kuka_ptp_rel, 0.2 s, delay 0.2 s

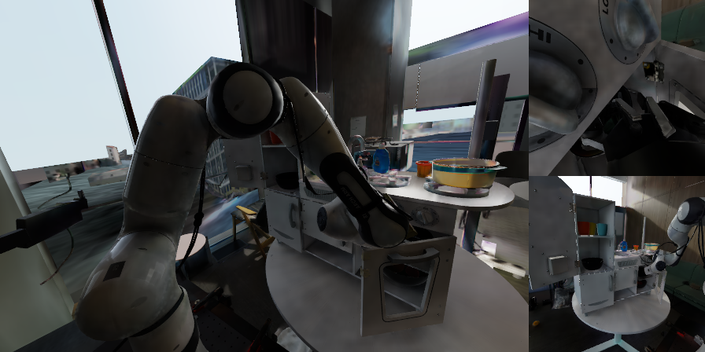R joints -32 25 -2 -116 -156 151 9, 581 -427 281, 62 -66 -42, -78 -49 -40, 39. Camera -75 -370 681, 75 61 -24, 60 -79 -11

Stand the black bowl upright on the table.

GRIP(39.8)
